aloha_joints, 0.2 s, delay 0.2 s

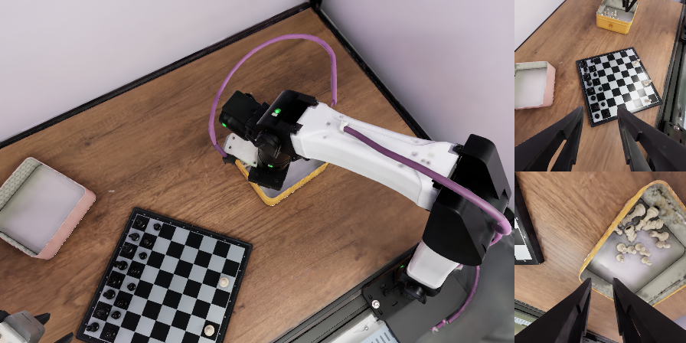R joints 24 108 86 -65 0 -18, 336 -158 100, 6 2 -100, 66 -75 2, 28. L joints 18 78 69 -76 42 81, 258 272 204, 27 -61 -75, -91 -42 1, 43. Camera 152 -9 750, 29 -19 -94, -52 -86 2
[0.320, 1.363, 1.203, -1.325, 0.732, 1.422, 0.51, 0.413, 1.878, 1.509, -1.135, 0.008, -0.306, 0.32]

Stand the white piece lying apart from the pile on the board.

[0.320, 1.363, 1.203, -1.325, 0.732, 1.422, 0.51, 0.240, 2.011, 1.672, -1.215, -0.004, -0.602, 0.34]
